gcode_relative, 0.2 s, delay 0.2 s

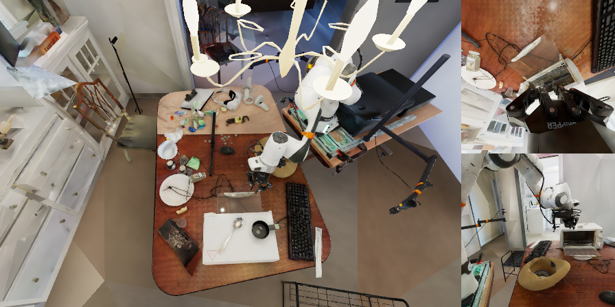R 707 279 248, 34 15 -93, -49 87 -3, 28. Camera 991 578 1195, -24 -49 -84, -90 43 0

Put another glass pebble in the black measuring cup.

G91 G1 X-3.4 Y-18.3 Z-5.1 A-0.6 B0.8 C0.0 S27.2
